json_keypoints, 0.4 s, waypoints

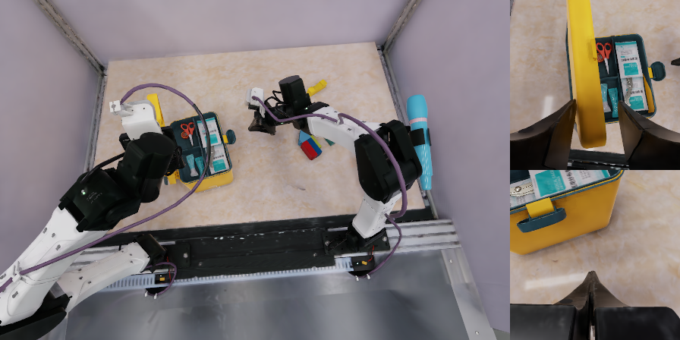R 372 -11 103, 13 89 -43, 99 -15 -1, 0. L 237 201 282, 85 7 -52, 10 -99 2, 50. Camera -36 -3 840, 34 -1 -94, -8 -100 -2
{"right": {"points": [356.6, -118.1, 154.9, 362.4, -9.4, 103.4, 382.1, -12.4, 103.2]}, "left": {"points": [134.6, 192.5, 344.2, 240.2, 166.2, 282.5, 233.1, 236.2, 280.8]}}

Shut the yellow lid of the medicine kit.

{"left": {"points": [147.4, 117.5, 319.6, 257.4, 122.3, 258.9, 242.5, 191.7, 283.9]}}
